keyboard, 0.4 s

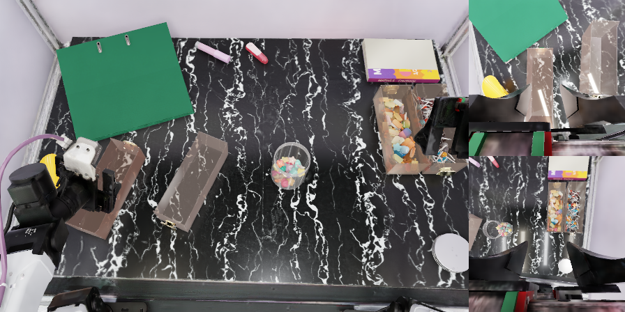R 377 605 315, -7 70 71, 100 7 3, 87. L -305 735 281, 24 56 79, 94 5 -33, 67. Camera 850, -2 91 42, 100 2 0

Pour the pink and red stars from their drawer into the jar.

L> a8 r23 w2 i1 q1 z19
